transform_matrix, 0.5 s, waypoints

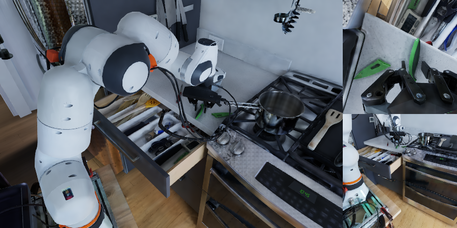R 596 211 25, 6 6 -100, -64 77 1, 40. Camera 77 -434 720, 37 65 -66, 87 -49 -1
matrix: -0.765 -0.641 0.062 0.596 -0.638 0.768 0.060 0.211 -0.086 0.006 -0.996 0.025; gripper: 0.040

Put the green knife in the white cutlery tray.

matrix: -0.781 -0.621 0.061 0.595 -0.619 0.784 0.051 0.213 -0.079 0.002 -0.997 0.014
